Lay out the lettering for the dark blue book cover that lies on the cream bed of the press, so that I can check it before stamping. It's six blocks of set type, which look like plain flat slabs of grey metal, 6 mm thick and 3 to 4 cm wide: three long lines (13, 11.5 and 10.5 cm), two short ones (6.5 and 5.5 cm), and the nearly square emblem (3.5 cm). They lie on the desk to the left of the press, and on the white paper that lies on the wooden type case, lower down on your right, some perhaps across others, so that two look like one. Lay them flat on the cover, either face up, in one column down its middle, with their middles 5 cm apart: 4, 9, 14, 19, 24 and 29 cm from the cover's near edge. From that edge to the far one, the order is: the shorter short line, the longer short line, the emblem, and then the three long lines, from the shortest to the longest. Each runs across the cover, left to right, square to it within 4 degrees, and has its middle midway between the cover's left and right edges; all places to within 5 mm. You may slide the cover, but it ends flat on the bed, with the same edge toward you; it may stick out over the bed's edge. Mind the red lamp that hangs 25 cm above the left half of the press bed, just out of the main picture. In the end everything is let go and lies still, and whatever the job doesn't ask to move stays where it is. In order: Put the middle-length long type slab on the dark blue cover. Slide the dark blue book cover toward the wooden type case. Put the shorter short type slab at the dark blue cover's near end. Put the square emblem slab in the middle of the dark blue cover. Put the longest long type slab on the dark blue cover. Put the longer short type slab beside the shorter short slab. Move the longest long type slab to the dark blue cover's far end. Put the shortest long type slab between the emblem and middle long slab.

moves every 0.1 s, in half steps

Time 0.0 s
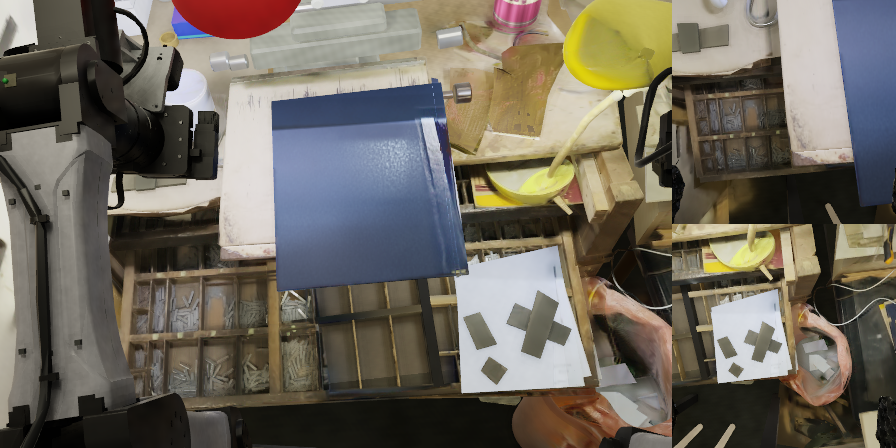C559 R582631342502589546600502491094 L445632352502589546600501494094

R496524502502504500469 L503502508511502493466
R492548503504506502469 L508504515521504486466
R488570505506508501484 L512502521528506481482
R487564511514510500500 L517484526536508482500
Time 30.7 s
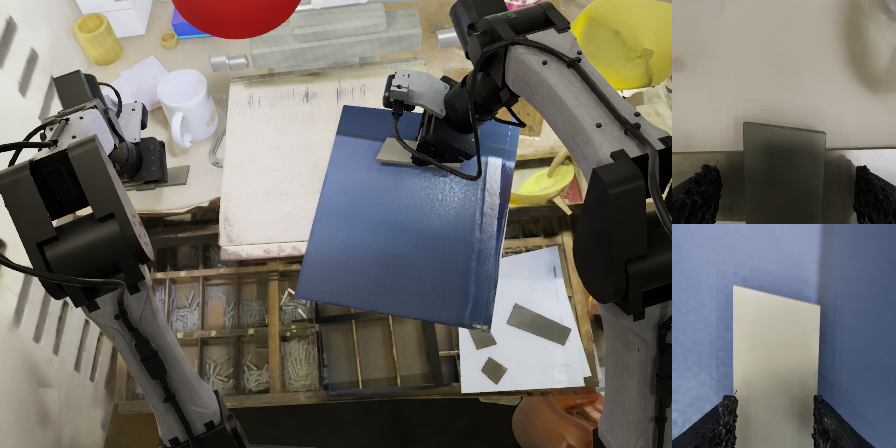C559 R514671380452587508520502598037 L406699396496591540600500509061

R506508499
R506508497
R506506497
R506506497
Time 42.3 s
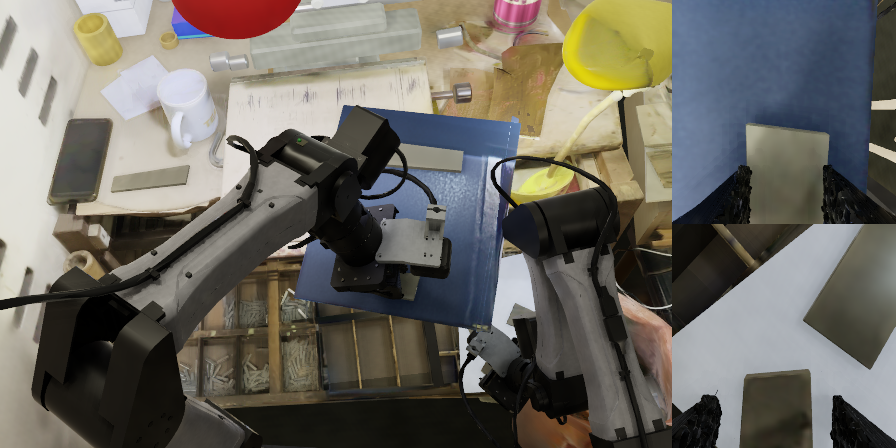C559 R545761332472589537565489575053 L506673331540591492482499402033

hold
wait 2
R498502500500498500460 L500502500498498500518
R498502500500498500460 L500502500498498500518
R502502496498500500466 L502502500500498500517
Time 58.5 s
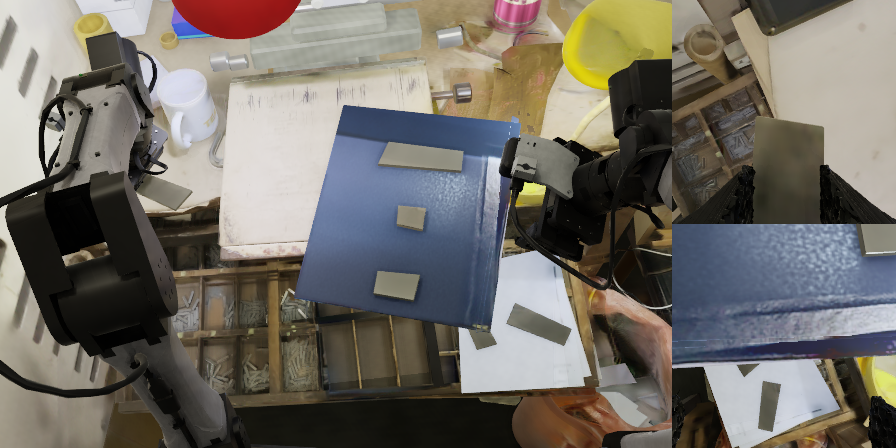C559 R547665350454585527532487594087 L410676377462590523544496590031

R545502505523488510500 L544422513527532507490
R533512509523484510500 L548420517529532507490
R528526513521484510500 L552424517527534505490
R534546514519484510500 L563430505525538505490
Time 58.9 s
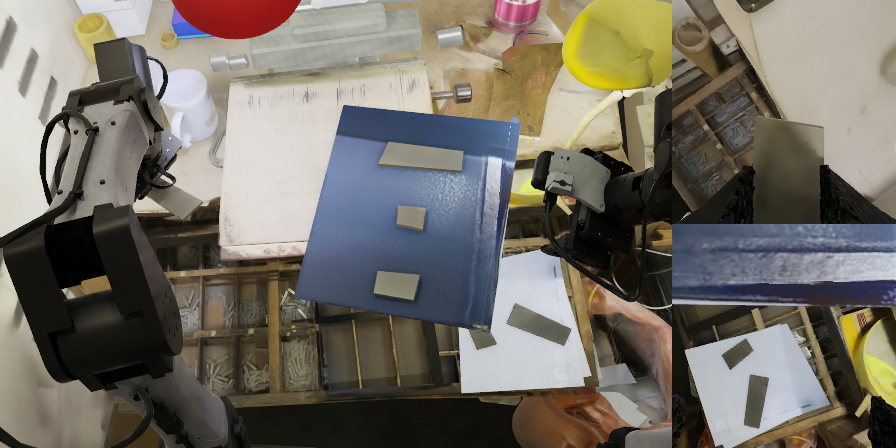C559 R555671351451582531530483594087 L417672374466589530556494583031

R528536515517488508500 L552430513527530505490
R516542514517486506500 L554432512526532503490
R510546517519486506500 L560436512526532503490
R512564517517486506500 L571438508525538503490
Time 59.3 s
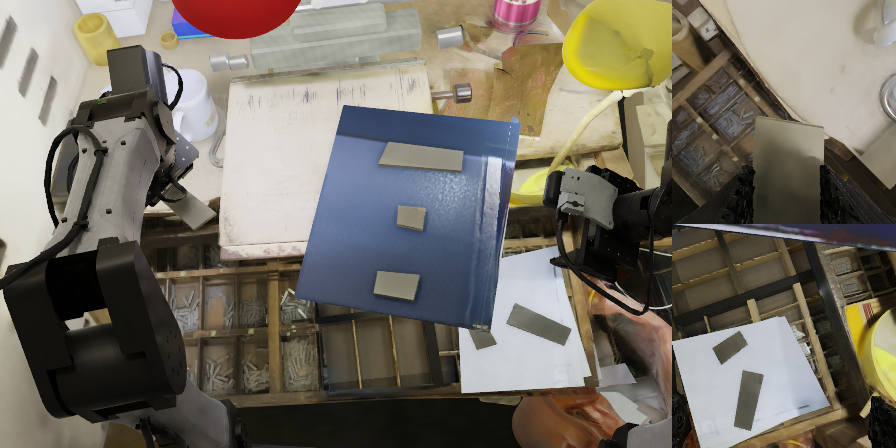C559 R559681351449580531527481594087 L425670370471589535567492574031

R510548515513488507500 L560438514525530503490
R504546516515488504500 L562438515524532501490
R498548518517486504500 L566444513522532502490
R493568513515486504500 L579448508522536502490
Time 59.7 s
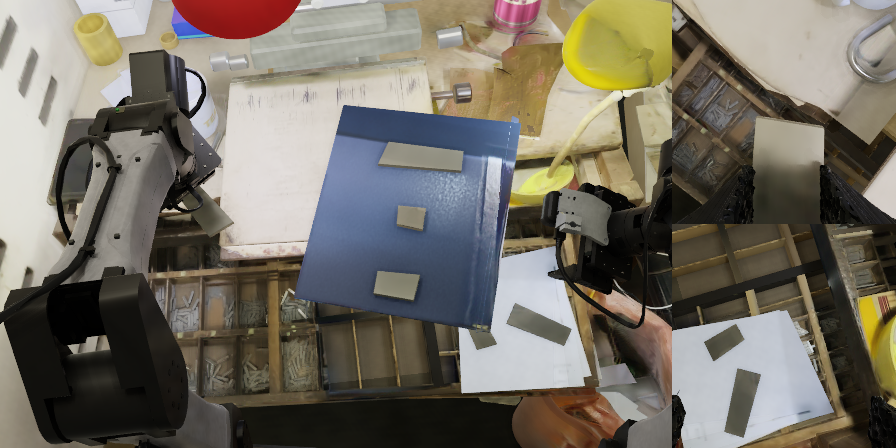C559 R560692352447579530523480595087 L434669369477589540577491564031

R495552511511488505500 L566446511522530502490
R489550511512486503500 L566446511522530500490
R483550514514484500500 L570448513520530500490
R479566508512484501500 L585452509518536500490
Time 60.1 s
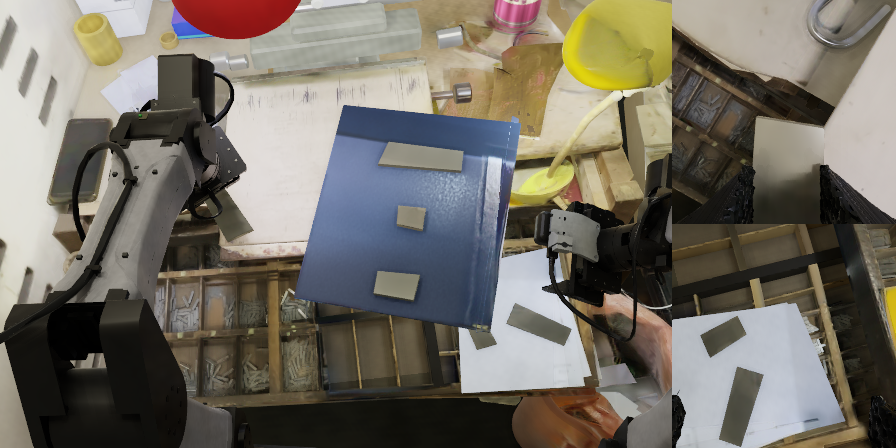C559 R560704352446580528519479596087 L444667368483588544585490552031

R480552504508486501500 L569454509518530500490
R474550505510484499500 L569456507516530498490
R473552507512482497500 L573456508514530499490
R468570501508478497500 L589456509512534501490
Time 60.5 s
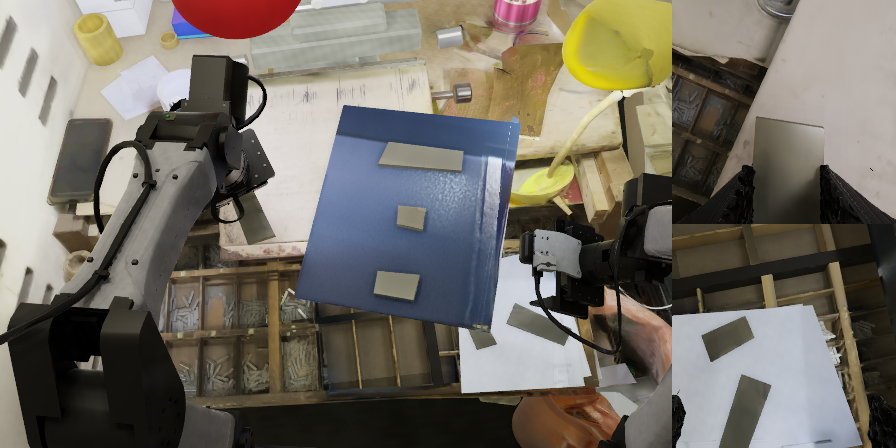C559 R556714351445580525513479597087 L454668368489589545591491540031

R476556499506482497500 L574454510514528499490
R476556501505482493500 L572454514512528499490
R474558499507482491500 L577452522512528499490
R467572493505478489500 L591452526510532501490
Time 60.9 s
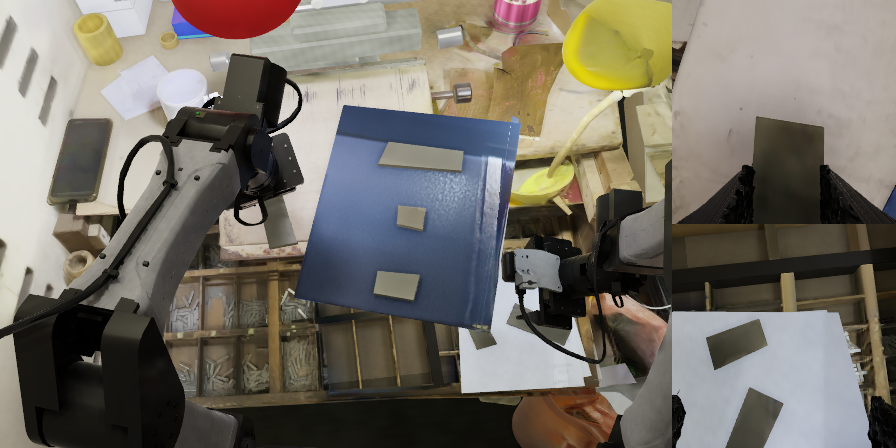C559 R551725350445581520504479598087 L465667367495590544596492527031

R475558491503482492500 L579458526510528501490
R477556494503482490500 L575464524508526501490
R474558497505480487500 L577466526508528503490
R467570493502478486500 L588464531506530503490
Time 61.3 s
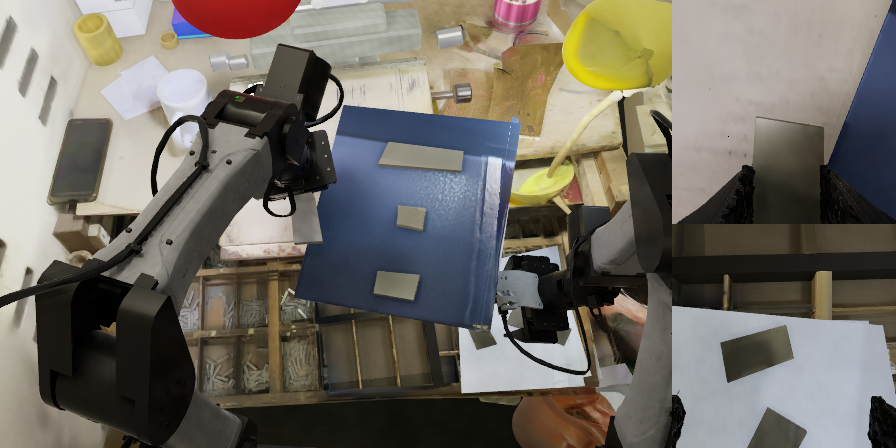C559 R547736347448585513494481598087 L476668368499591541599495514031

R474556497503480490500 L577464526508526501490
R483546506505482487500 L563468525508524503490
R488538517507482487500 L553474523508524503490
R486538518505480487500 L555474524507524505490
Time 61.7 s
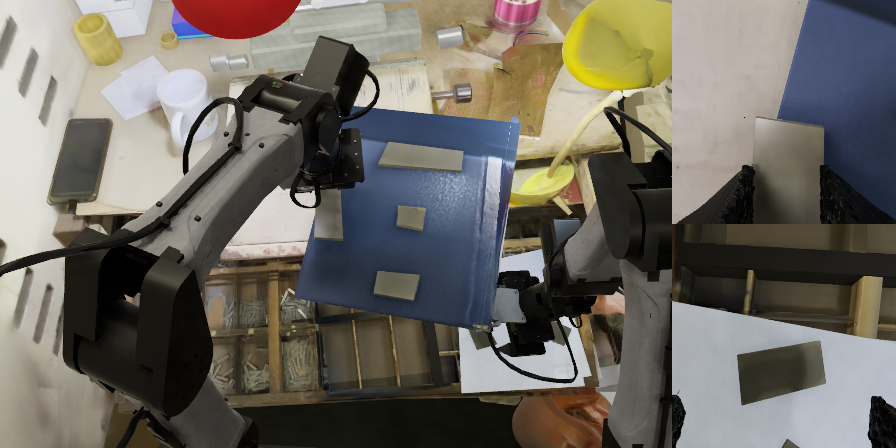C559 R543745345453588507485484597087 L484669369501592538600498503031

R485536510503482488500 L555476524508524503490
R490530505501484490500 L547472523508520503490
R494518505501488494500 L534468520510514501490
R497516508502490496500 L526470521512512499490
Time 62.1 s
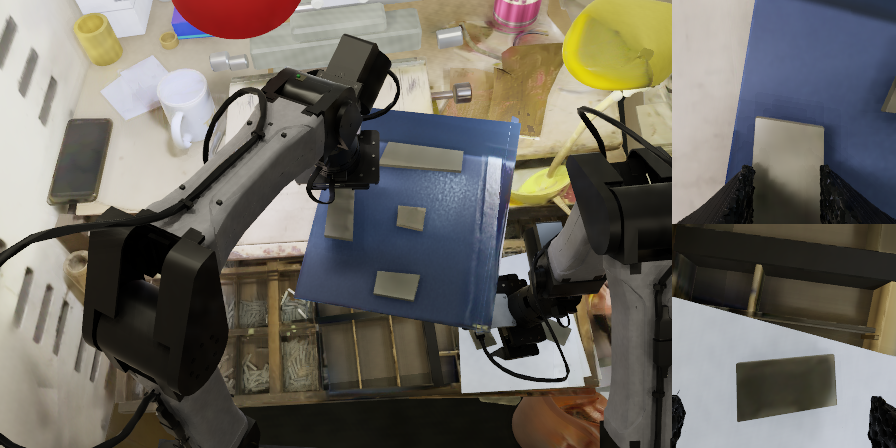C559 R542749345456590504478485596087 L489671370501593536600501495031

R497514508502492496500 L522474520512510497490
R497518508502492498500 L522480518512510497490
R495518507502492498500 L522486518512508497490
R497520508502492498500 L522492518512508497490
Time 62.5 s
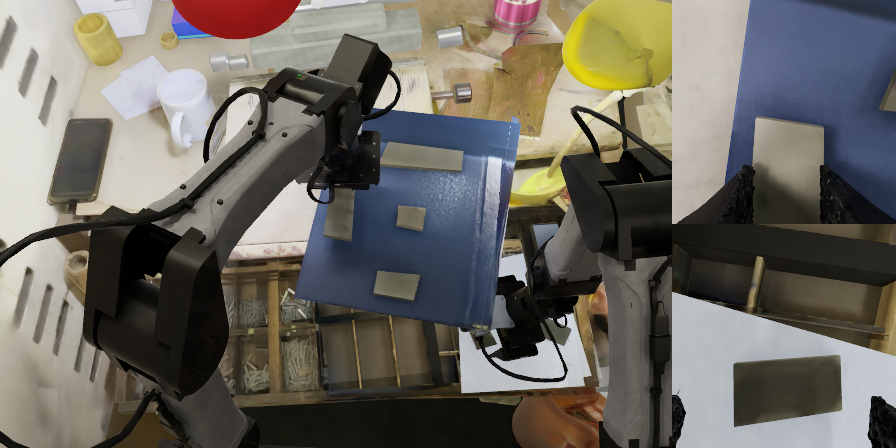C559 R542752345458590504477485596087 L489671370501593536600502494031

R495514509502492498500 L522494518512508497490
R495508509502492498500 L522490520512508497490
R497504508502494500500 L525482524514508497490
R497502506502494500500 L525478524515506494490
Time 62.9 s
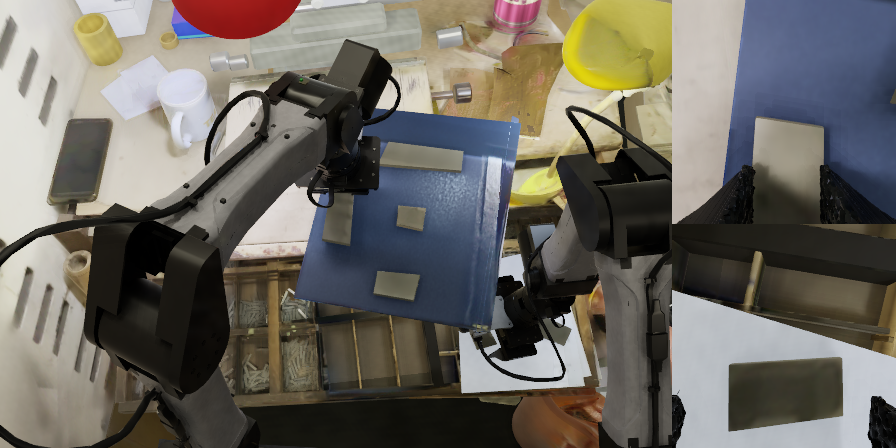C559 R542753346459591504476485596087 L488673369500594534600503492031

R496502504 L525478524515506494490
R496502504 L525478524515506494490
R496502502 L520478520513504495490
L514482515510502497490
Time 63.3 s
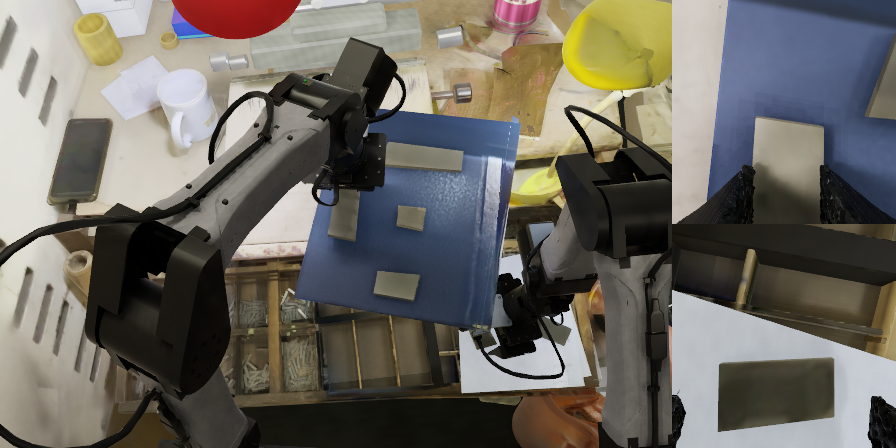C559 R542753347459591504474484595087 L491672371502593538600501490031

R500500496 L505484512506500497490
R499500494 L503486508
R500500496 L501488506
R500500496 L501488506
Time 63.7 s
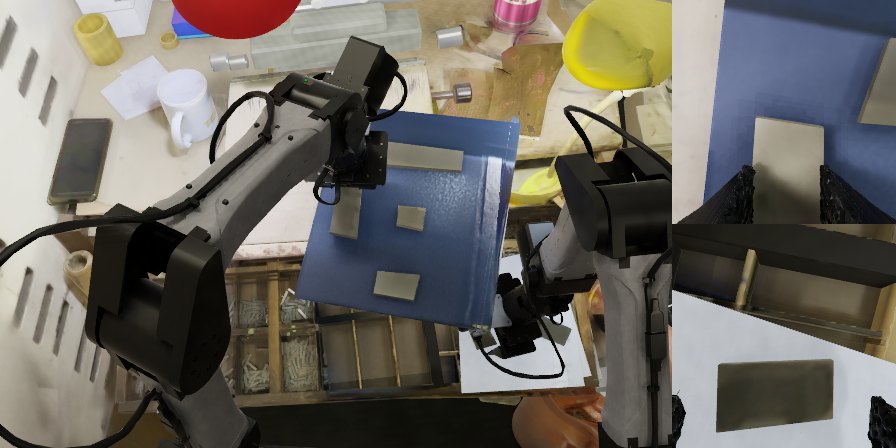C559 R541753347459591504473483595087 L491671372503592539599501490031

R501500494 L500490504
R501500494 L500492504
R501500494 L498496500
R499500494
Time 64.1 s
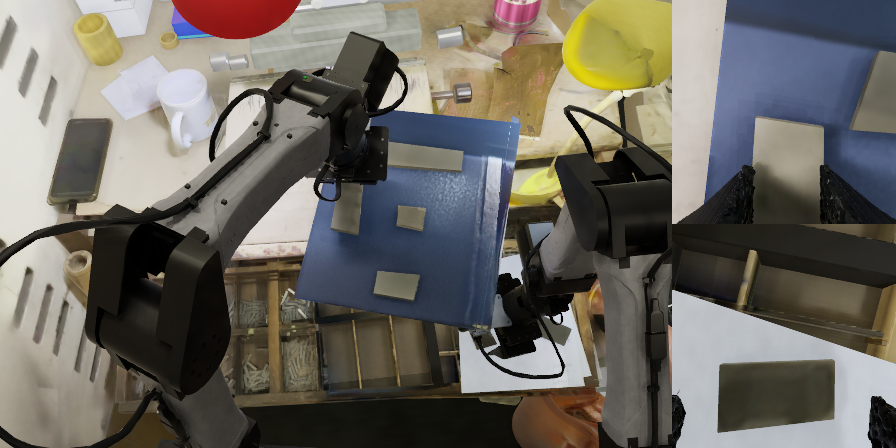C559 R541753347459591504473484595087 L492670373504592540600500490031

L496502498
L498502498
L498502498
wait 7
R498506500 L496506498500498502490
R496512502498502502500 L492510497500494502490
R496512502 L494510497
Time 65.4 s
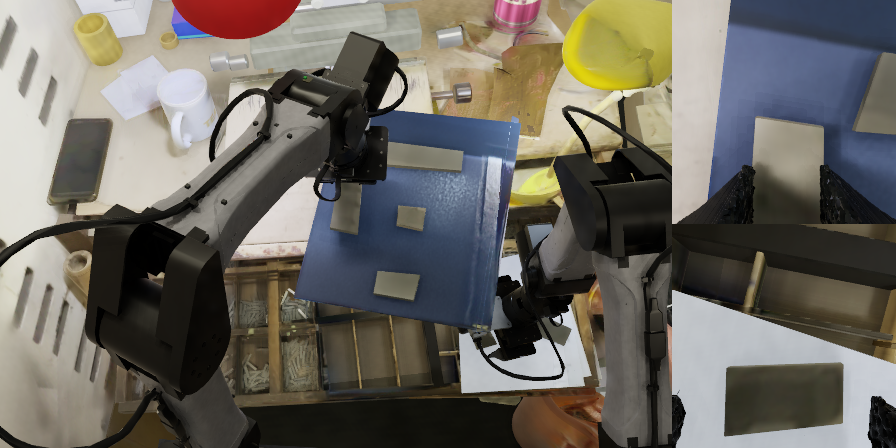C559 R541754346459591503473485595087 L491670373503591540600501490031

R497512508 L496514496
R496508515 L498518496
R496508517 L498520496
R496510517 L498522496
